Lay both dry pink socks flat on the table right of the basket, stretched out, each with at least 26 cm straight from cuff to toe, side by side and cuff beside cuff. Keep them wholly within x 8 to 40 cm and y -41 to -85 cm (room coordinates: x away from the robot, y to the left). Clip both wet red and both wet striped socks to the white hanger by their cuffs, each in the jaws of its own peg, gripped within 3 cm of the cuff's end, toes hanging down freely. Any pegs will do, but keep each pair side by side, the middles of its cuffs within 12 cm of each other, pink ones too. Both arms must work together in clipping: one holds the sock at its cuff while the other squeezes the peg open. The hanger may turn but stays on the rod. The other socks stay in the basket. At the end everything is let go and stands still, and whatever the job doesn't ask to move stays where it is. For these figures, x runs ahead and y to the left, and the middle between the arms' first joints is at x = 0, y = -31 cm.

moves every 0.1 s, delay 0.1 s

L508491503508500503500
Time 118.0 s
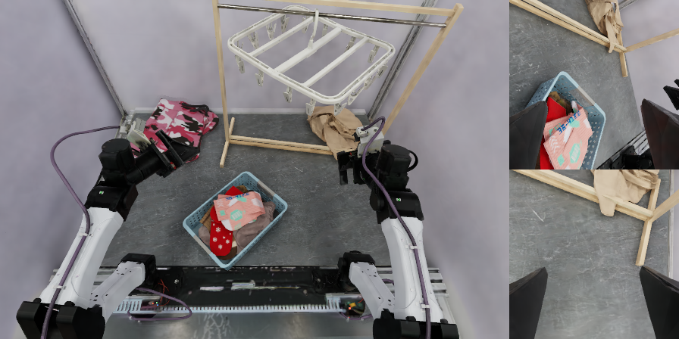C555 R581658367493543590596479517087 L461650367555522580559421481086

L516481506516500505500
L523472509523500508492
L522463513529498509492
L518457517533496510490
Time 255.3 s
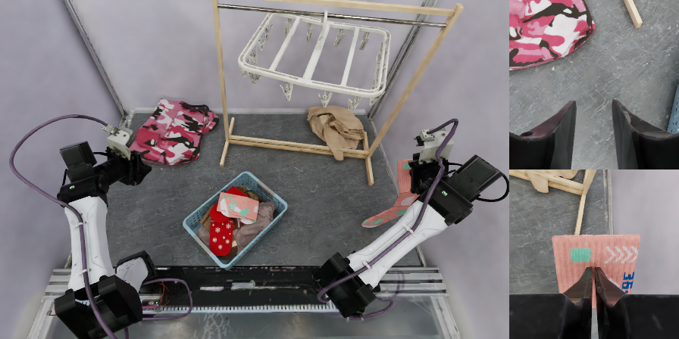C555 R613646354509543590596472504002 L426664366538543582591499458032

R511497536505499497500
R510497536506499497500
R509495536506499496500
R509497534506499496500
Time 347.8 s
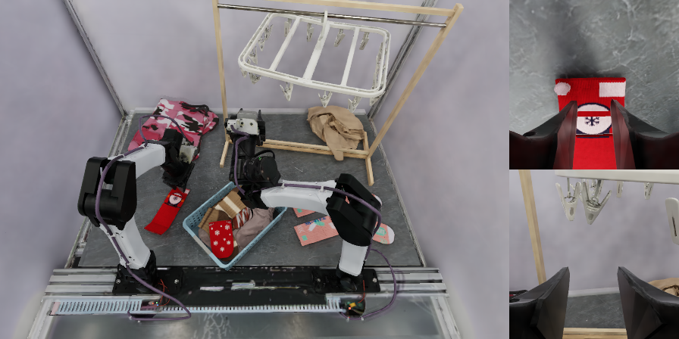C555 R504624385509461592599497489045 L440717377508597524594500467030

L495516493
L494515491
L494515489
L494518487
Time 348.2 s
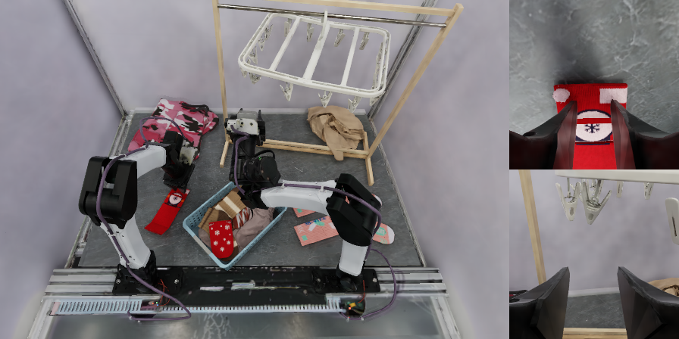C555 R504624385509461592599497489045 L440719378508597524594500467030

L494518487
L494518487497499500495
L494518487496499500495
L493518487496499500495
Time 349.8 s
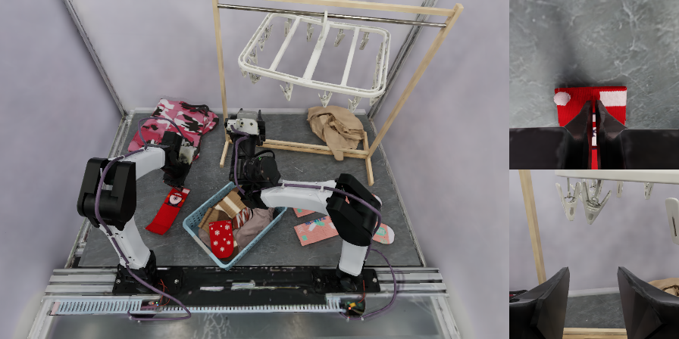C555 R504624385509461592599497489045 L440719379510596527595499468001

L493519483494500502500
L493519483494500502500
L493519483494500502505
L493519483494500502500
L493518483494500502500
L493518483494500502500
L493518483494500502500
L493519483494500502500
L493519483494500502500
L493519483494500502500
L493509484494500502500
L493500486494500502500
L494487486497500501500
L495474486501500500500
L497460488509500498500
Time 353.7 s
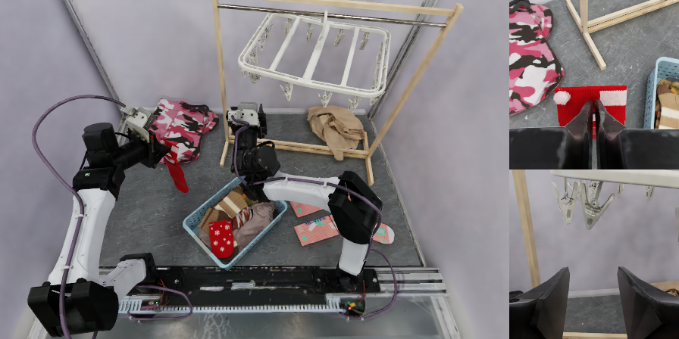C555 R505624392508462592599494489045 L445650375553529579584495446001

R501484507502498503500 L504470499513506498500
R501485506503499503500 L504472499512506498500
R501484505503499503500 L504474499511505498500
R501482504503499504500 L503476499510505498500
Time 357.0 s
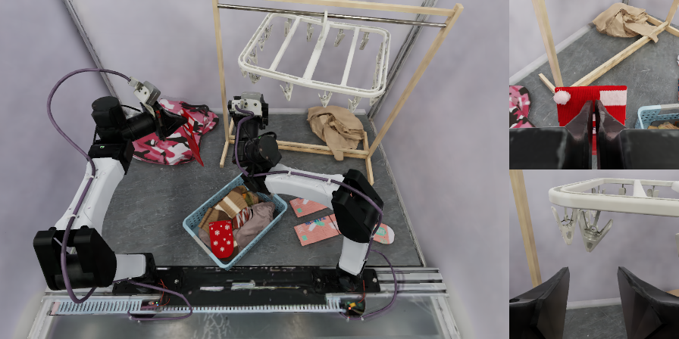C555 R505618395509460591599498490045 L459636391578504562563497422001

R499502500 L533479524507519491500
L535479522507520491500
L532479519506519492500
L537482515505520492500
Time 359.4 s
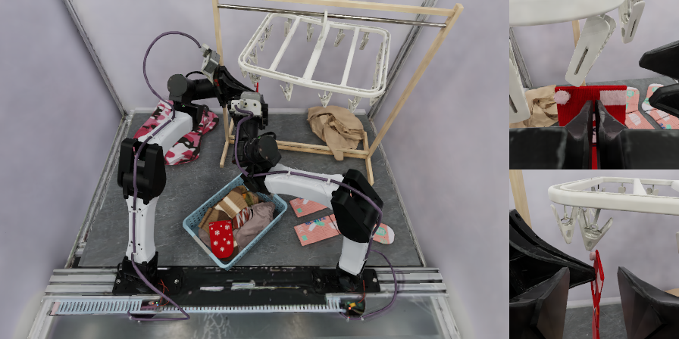C555 R505619395509461591599497489045 L507626406597477495496504400001

L503505502494501500500
L503505502494501500500
L503505503494501500500
L502505503495500500500
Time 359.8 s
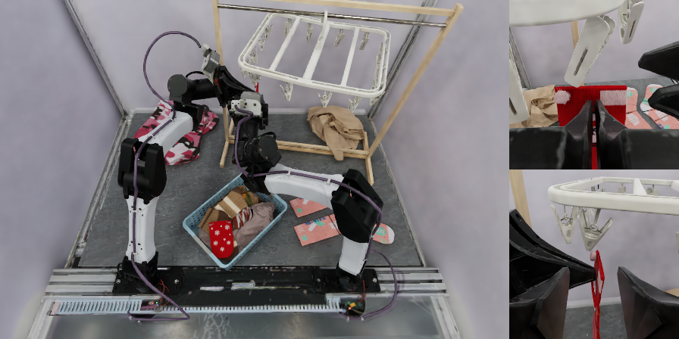C555 R505619395509461591599497489045 L507626406597477495495503400002

L502504502496500500500
hold
hold
hold
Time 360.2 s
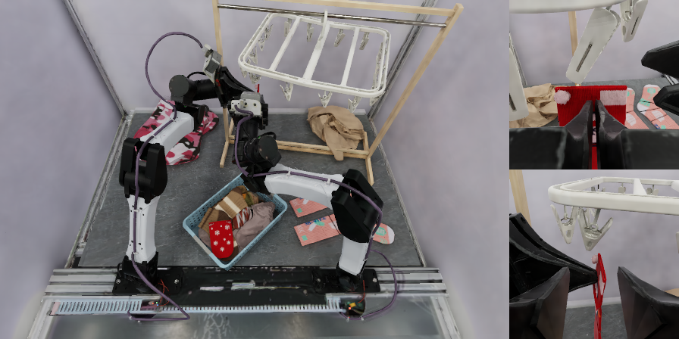C555 R505619395509461591599497489045 L507628406597477494494501400002

hold
hold
hold
hold
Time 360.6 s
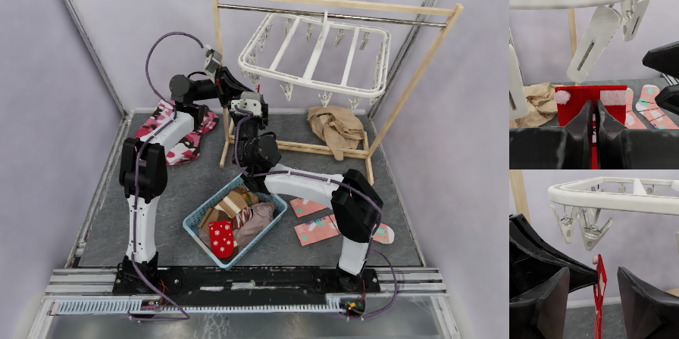C555 R505619395509461591599497489045 L507628406597477495494499400002

hold
R501496508500503500505
R503491516500506500505
R503487523500509500505
R506483526500511500500
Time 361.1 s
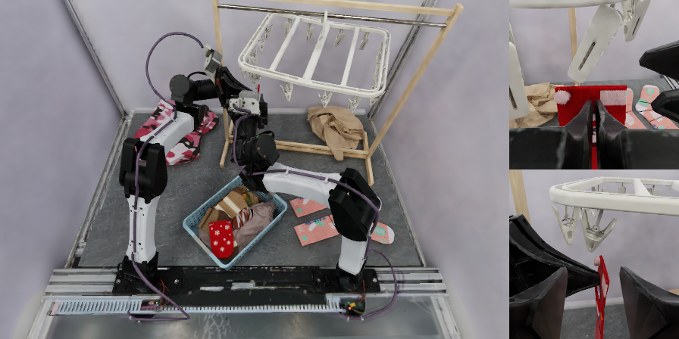C555 R505618398512460591599498486050 L508628407597477495495499400002

R507483525499509499500
R507485522499507499500
R506487521499504499500 L499498499
R506488521 L499498499
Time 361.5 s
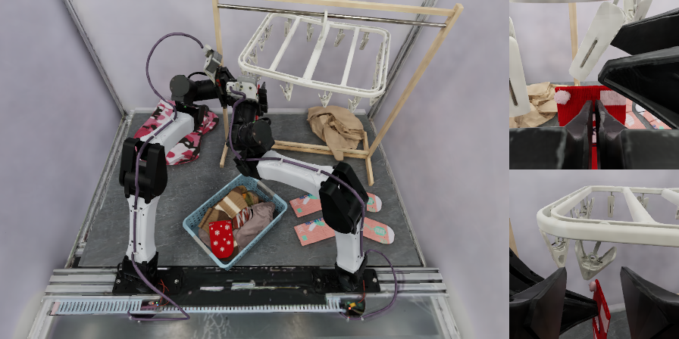C555 R507613405519460590598498478050 L508628407597477496495498400002

R503492516 L499498499
R500495510 L500498499
R497496504 L500498499
R496495502500498500495 L499498499
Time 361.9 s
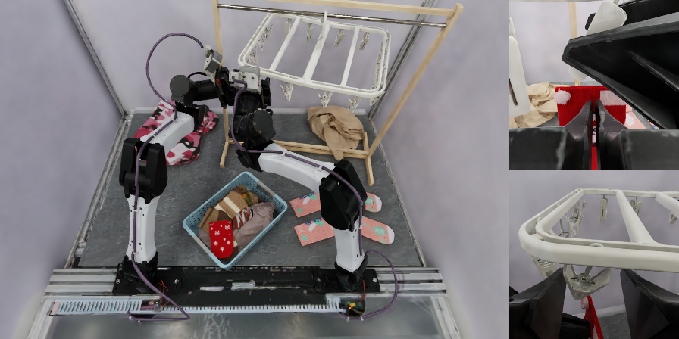C555 R509613409521461590597496475050 L508628407597477496495498400002

R496494501501498500495 L500498499
R496494501501498501495 L500498499
R497496500501498500490 L500498499
R498498500501498500495 L500498499
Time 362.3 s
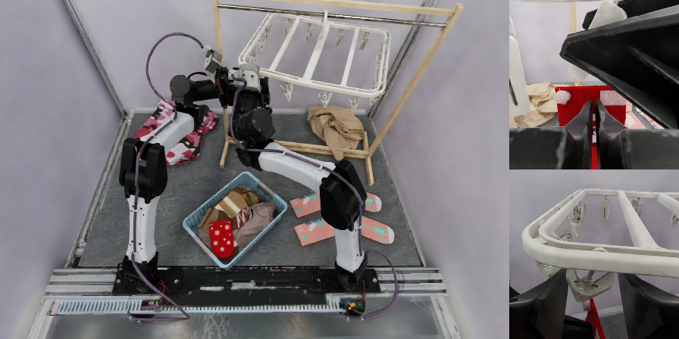C555 R508612409521461590597497476043 L508628407597477496495498400002

R498499500501499500490
R499499500501499500490
R500500499500500500495
R501500500500500500490
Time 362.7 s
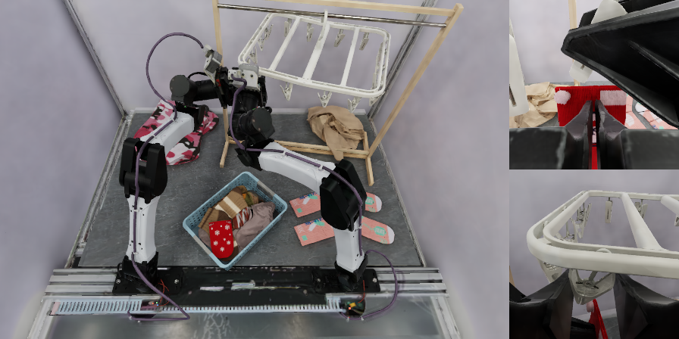C555 R508611409519461590597497478033 L508628407597477496495498400002

R502500499500501500490
R502500500500501500495
R502500499500501501490
R502500499500501501490
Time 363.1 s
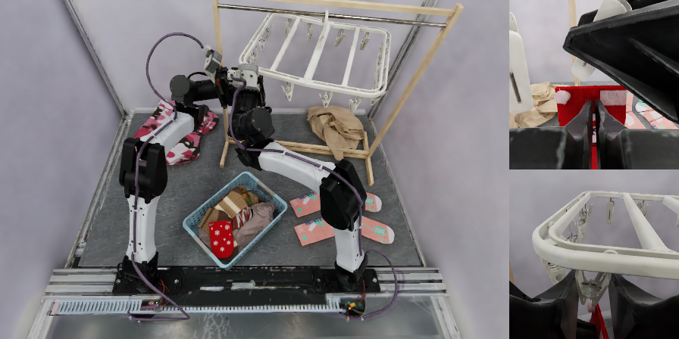C555 R507611409519461590598496478025 L508628407597477496495498400002

R502500499500501501495
R502500500500501501490
R502500500500501501495
R502500500500501501495
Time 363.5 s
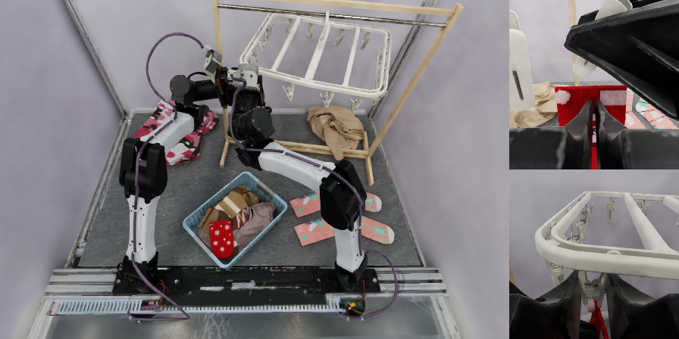C555 R507611409519461590598496478021 L508628407597477496495498400001

R502501496496497501495
R503501492493493501505
R503502489489490501500
R505500486487488501500
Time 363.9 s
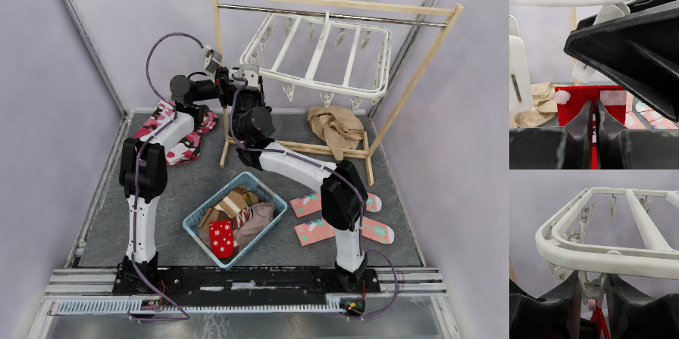C555 R508613409516464592598496481021 L508628407597477496495498400001

R503497488490489501500
R501499489491490501500 L499500497
R499503491492491500500 L499500494
R497508492491491498500 L498500492
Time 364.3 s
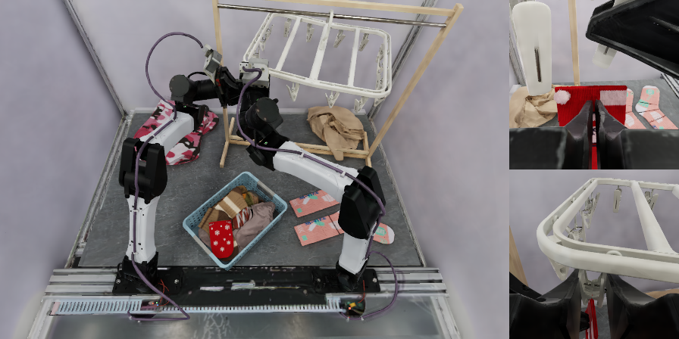C555 R509610406511472595599499488021 L507628406597477496495498400001

R498507492491490498500 L499500491
R498506492493492498500 L499500494
R497505494495493498500 L500502497
R497505495497495498500 L500503500
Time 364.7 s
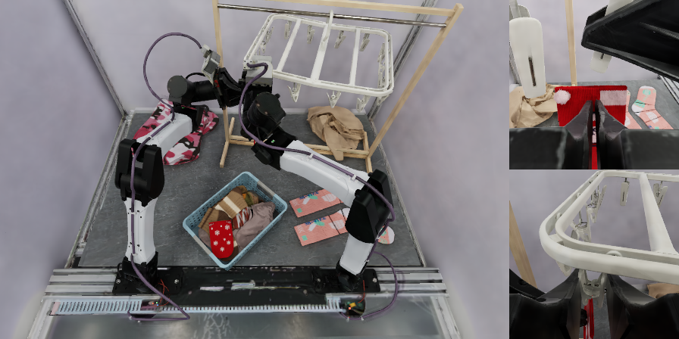C555 R509611405507478597600499493021 L507626404597477496495498400001

R497505496498496498500 L501504500
R497503496499496498500 L501504500
R498502496499496498500 L501504501
R498502496499496498500 L500503500
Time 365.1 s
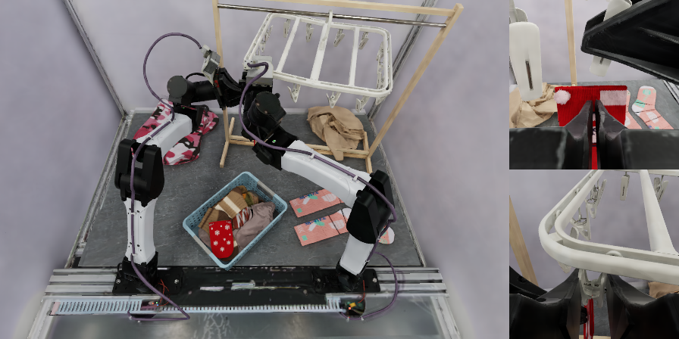C555 R509612405505479598600498494021 L507627404597477496495498400001

R498501497499497499500
R499500498 L500502501
hold
hold
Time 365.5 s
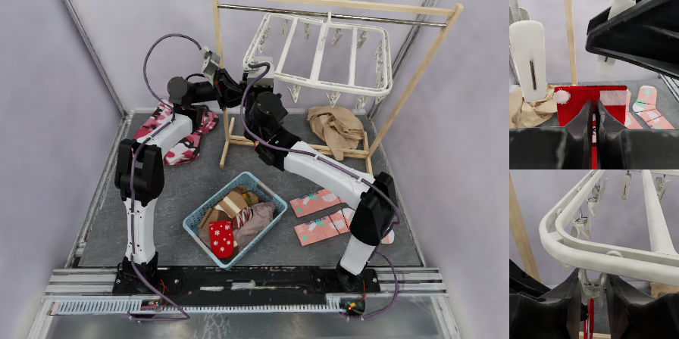C555 R509612404502480598600497497021 L507627403597477495495499400002

hold
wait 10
R500500500500500500490
hold
hold
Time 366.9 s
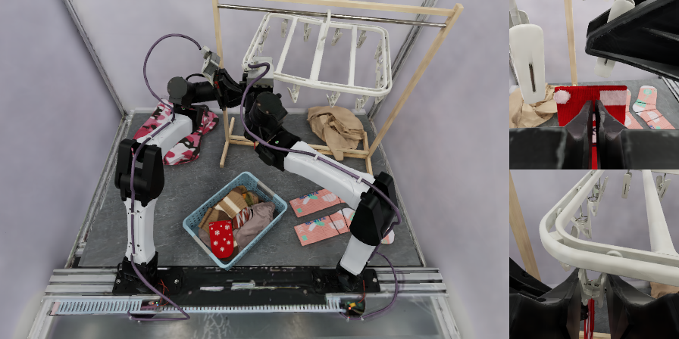C555 R509612404502480598600497497020 L507627403597477495495499400002

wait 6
L500497503
L500492505
L500489505
L500487503
L500488501
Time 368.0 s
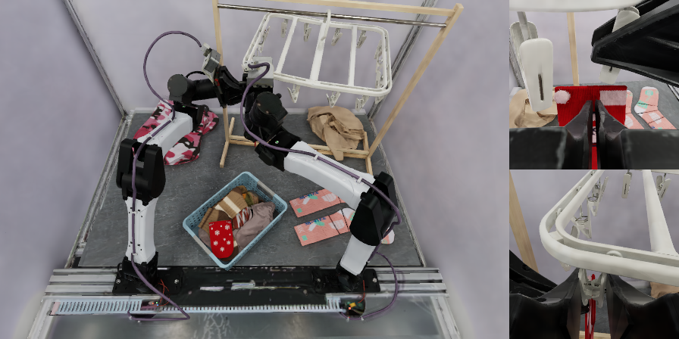C555 R509612404502480598600497497020 L507625404597476495495500400002

L500488501
L500488501
L499488501
L499492501
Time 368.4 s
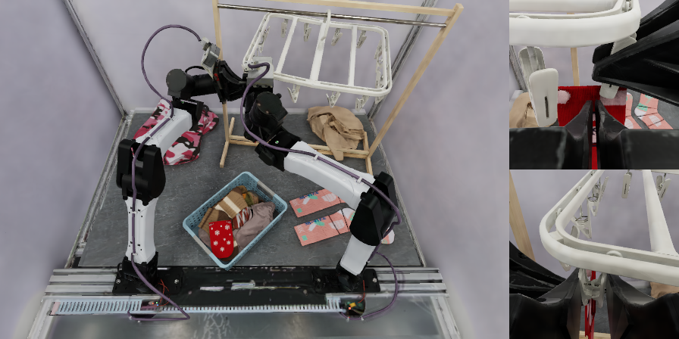C555 R509612404502480598600497497020 L507621405597476495495501400002

L499496501
L500497499
L500498499
hold
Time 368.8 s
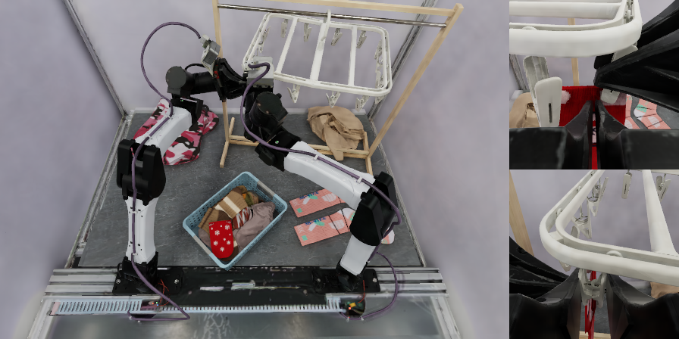C555 R509612404502480598600497497020 L507620405597477495495500400002

L499498500
L499498499
L500498499
L500498499
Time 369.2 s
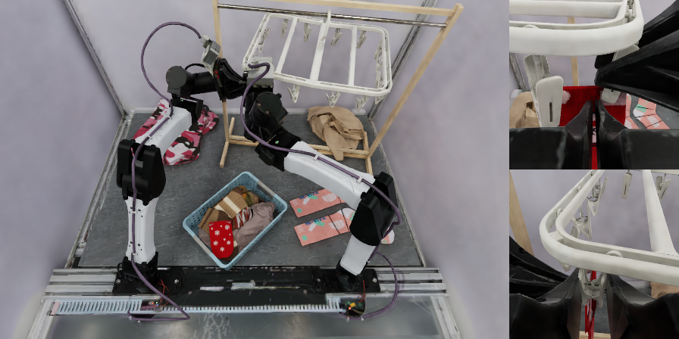C555 R509612404502480598600497497020 L507620405597477495495499400002

L500497499
L499497499
hold
hold
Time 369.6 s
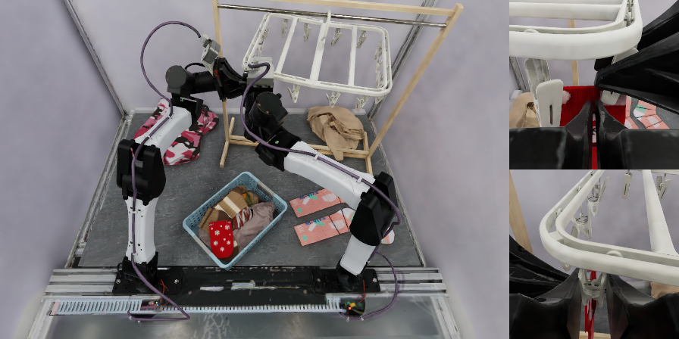C555 R509612404502480598600497497020 L507620405597477495495499400002

hold
R500500500500501500521
R500500500500500500521
R500500500500500500518
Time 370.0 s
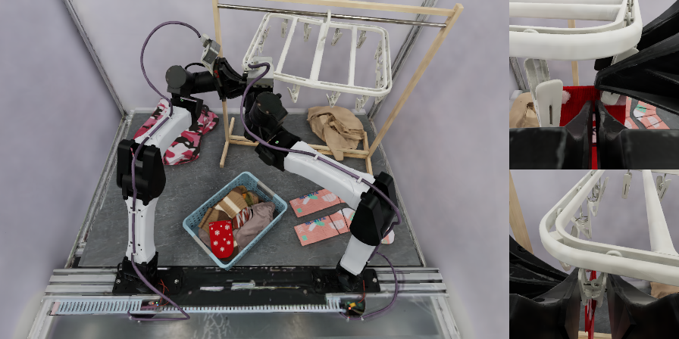C555 R509612404502480598600497497038 L507620405597477495495499400002

hold
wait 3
R500503492
R500505484
R500506478
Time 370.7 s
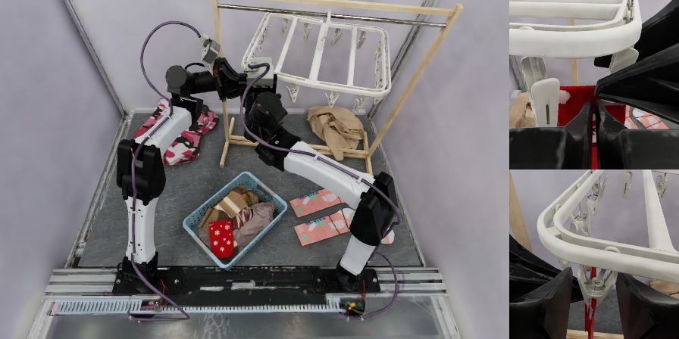C555 R508614403502480598600496498040 L507620405597477495495499400002

R501502475
R503499478
R507494486502503503500
R510491488503504503500
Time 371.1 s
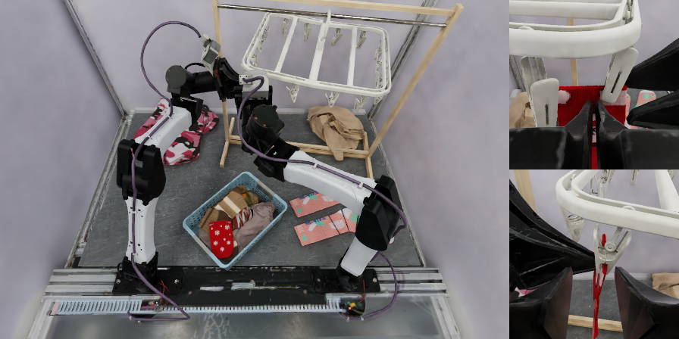C555 R506618397499482598600494500040 L507620405597477495495499400002

R509490489503503504500
R508492487503503503500
R507493486502502503500
R508493486502502503500
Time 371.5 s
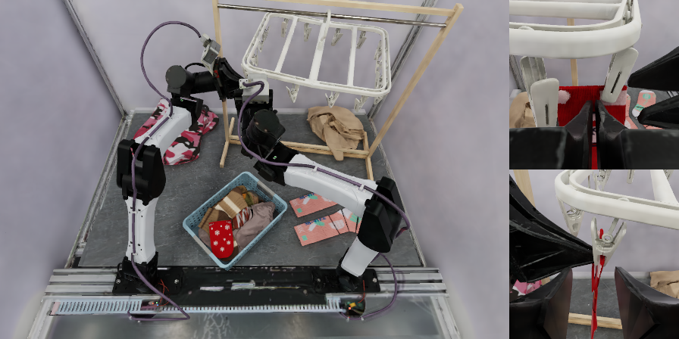C555 R506618395500481598600495499040 L507620405597477495495499400002

R508493488502502503500
R508492491502503503500
R507491494502503503500
R507492496502502503500
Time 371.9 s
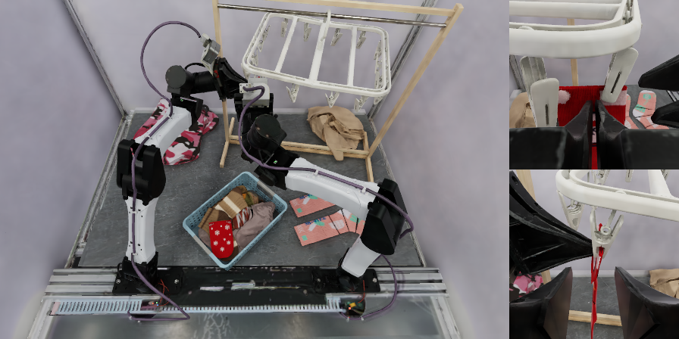C555 R507618393500481598600495499040 L507620405597477495495499400002

R506493497502502503500
R506493497502502503500
R505493497501502502500
R504495497
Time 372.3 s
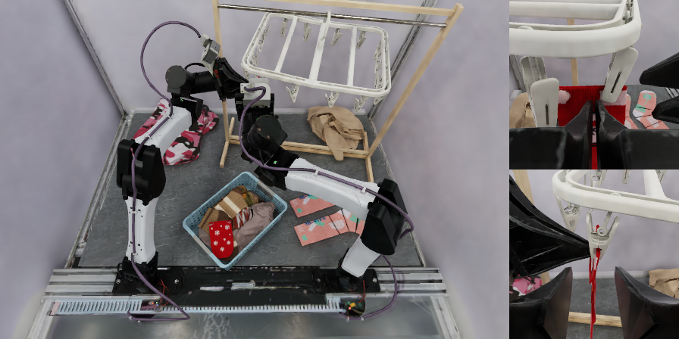C555 R508617392502479598600497497040 L507620405597477495495499400002

R502497498
R501498499
hold
hold
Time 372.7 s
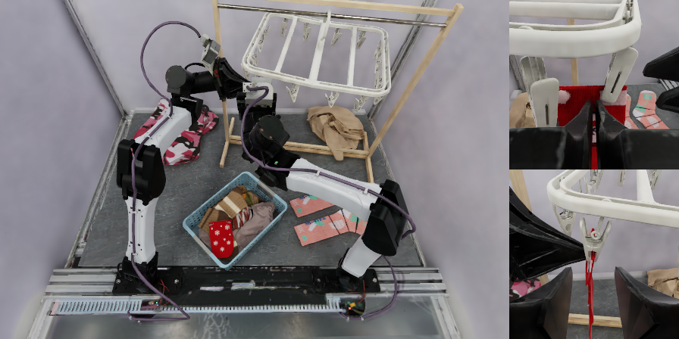C555 R508616391503479598600497496040 L507620405597477495495499400002

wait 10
R499503490 L500500500500500500515
R499505480 L500500500500500500515
R507509471502497500500 L500500500500500500513
R518511467504495502500
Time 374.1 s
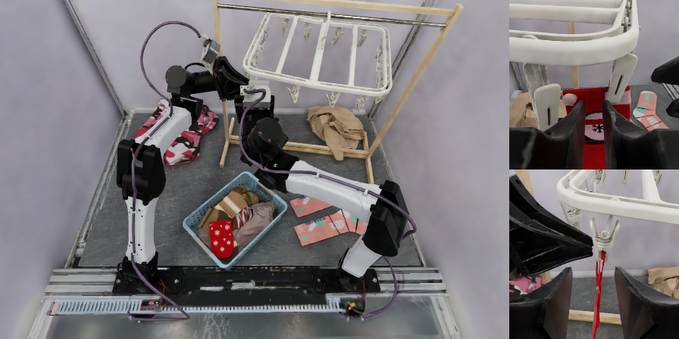C555 R506618387500480598600495499040 L507620405597477495495499400016

R535510476506491504505 L492501498
R543505485509486506505 L484501497
R535501493509486507500 L482501496
R534502498510483507500 L474500493499500501500
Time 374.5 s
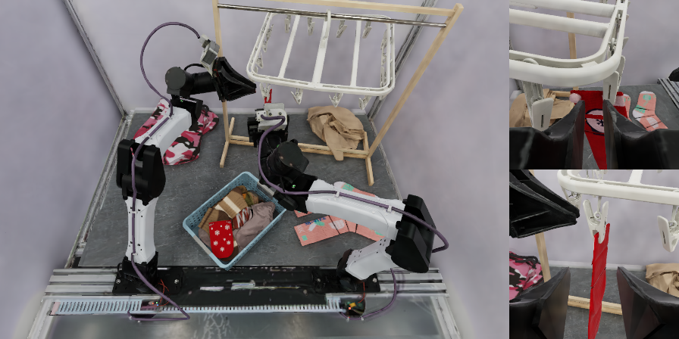C555 R516622379493477597600494506044 L506620405597476496495499400016

R528507499510480506500 L469498487498501502500
R521513499508481503500 L472498484498502502500
R524512497509480504506 L470498477497502503500
R522510494509477504506 L469501472495502503500
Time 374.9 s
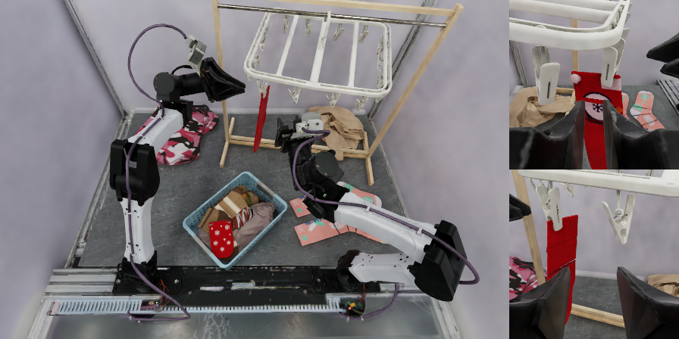C555 R530624379483469593598498518045 L498620404597475498497496400016

R517514495508479502500 L473504473494502504500
R508508496505484502500 L477510469495498508500
R492502496503487502500 L481518466495493511500
R487504498501490501500 L487521469495493512500
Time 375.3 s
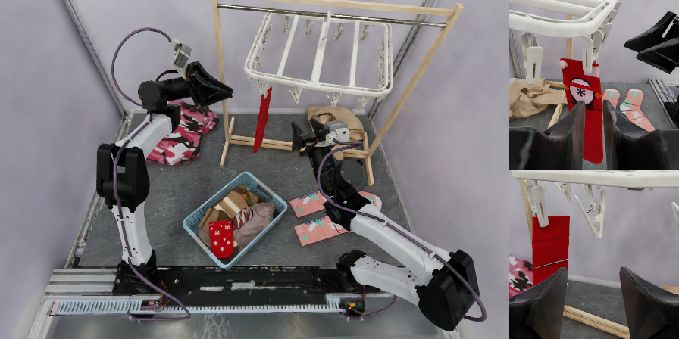C555 R538625377471463588595498530049 L490620397597477502500489401016

R493506501500495501500 L492523470499489515500
R497506502 L496533477499486517500
R498507503 L499553479494482519500
R499506503 L500560479492480520500
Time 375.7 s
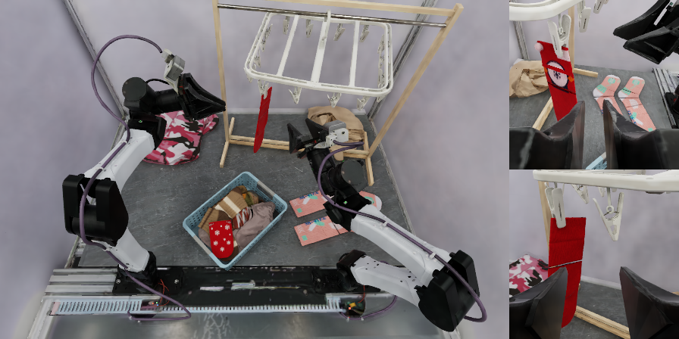C555 R535626376465462586593498537049 L486621383598488516515491401016

R500504503 L502563478491479522500
R502500502 L500563477492479523500
R503496500 L498562477492478523500
R502496500 L497560475492478523500
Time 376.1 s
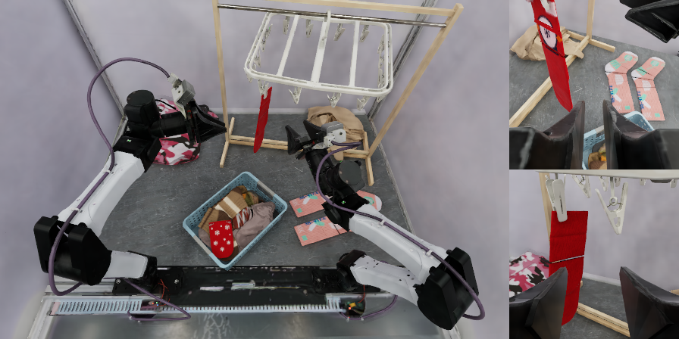C555 R535627377465462586593499537049 L487633373593505536536491407016

L496556475492478522500
L496553476492478521500
L494551478489478520500
L494549480487477519500
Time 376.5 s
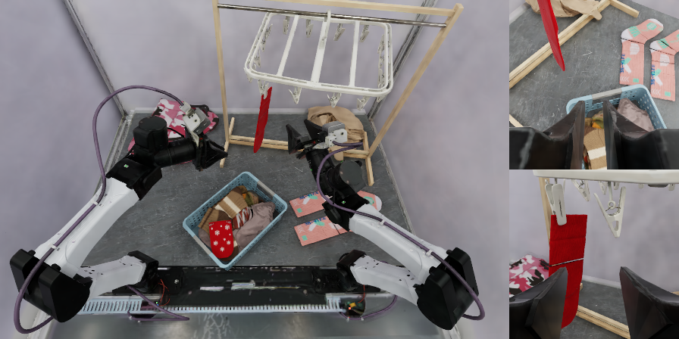C555 R535627377465462586593499537049 L488645362582524552554494416016

L493546482484477517500
L493545482481476514500
L492544482479476512500
L492542482478476510500
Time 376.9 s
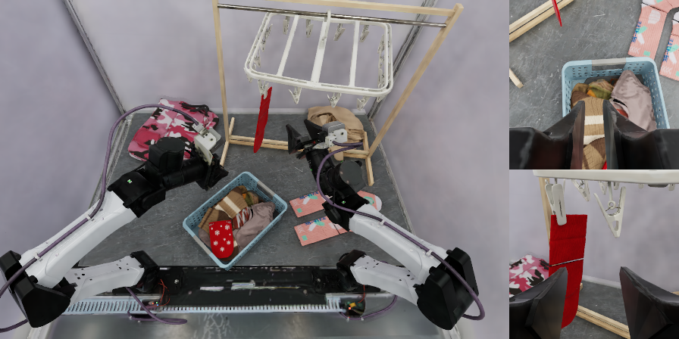C555 R535627377465462586593499537049 L487656354566542562570495429016

L493539481478476509506
L495536480478476508506
L497532479478477507506
L498526479480477506500
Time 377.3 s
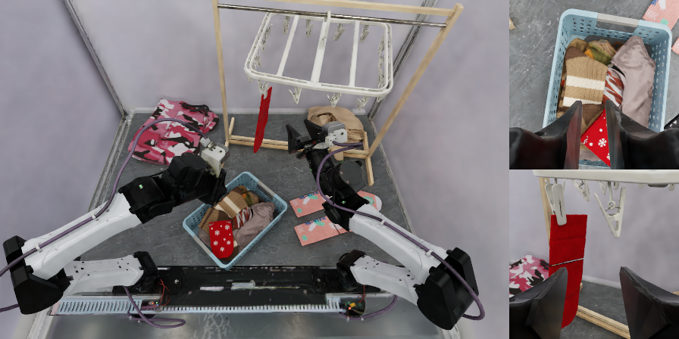C555 R535627377465462586593499537049 L485667346548561563583491446022

L498524479480477505500
L499525477480476505500
L499526476480476506500
L499527474480477506500
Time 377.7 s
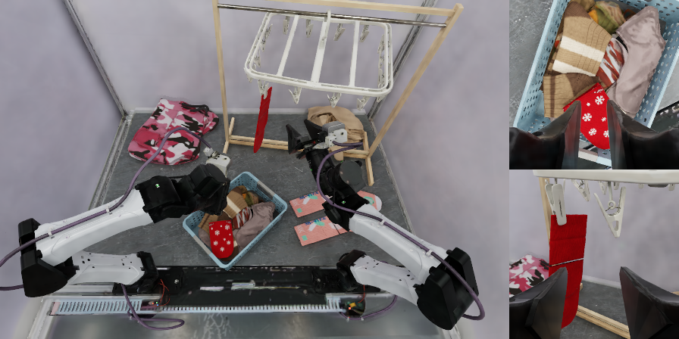C555 R535627377465462586593499537049 L485675339530575559593490465023

L499527474480477506505
L498527473480477506505
L499525474480478506505
L500521476482480506500
